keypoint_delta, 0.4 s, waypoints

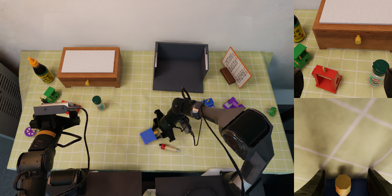R 36 846 210, -40 89 -21, 44 -1 -90, 40. L -294 614 233, -10 55 83, 100 5 8, 78. Camera 861, -1 91 40, 100 1 0

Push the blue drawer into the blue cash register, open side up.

R500489500516499466482500537 L500500500504500501495500499
